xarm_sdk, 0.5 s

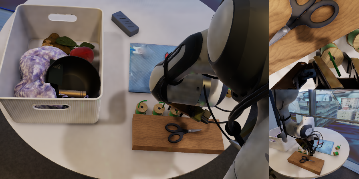R 459 -42 28, 0 0 -100, 49 87 0, 38. Camera -26 190 847, 56 -9 -83, 3 -99 13
arm.set_servo_cartesian([459.1, -42.4, 28.5, 180.0, 0.1, 150.7])
arm.set_gripper_position(380)

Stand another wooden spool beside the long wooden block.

arm.set_servo_cartesian([460.6, -42.9, 30.7, 179.9, -0.3, 151.2])
arm.set_gripper_position(0)
